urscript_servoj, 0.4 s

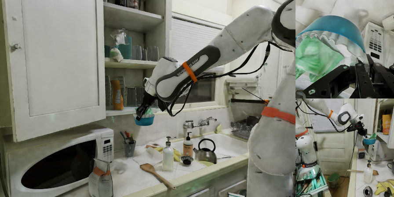R joints -13 -22 -6 -147 -11 160 -11, 521 -174 346, 54 -22 -81, 6 97 -22, 10. Camera 154 563 519, 39 -91 -9, -92 -40 0
servoj([-0.2286, -0.3859, -0.0998, -2.5635, -0.1848, 2.8004, -0.1846])
rq_move(227)

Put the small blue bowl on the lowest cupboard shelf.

servoj([-0.0139, -0.4919, -0.3561, -2.3614, -0.0276, 2.5169, -0.6056])
rq_move(254)
